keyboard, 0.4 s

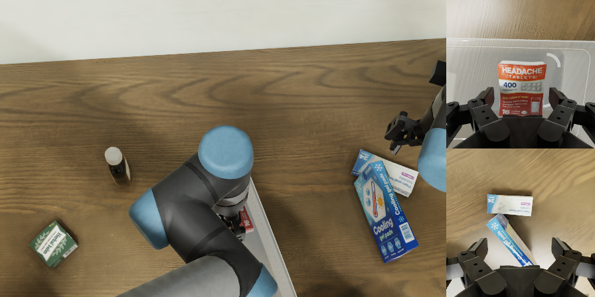R 333 841 368, 0 100 0, 94 0 -35, 85. L 3 979 312, -1 100 0, -33 0 94, 74. Camera 1038, 0 91 41, 100 0 0

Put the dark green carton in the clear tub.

L> a20 r77 s3 q12 z11
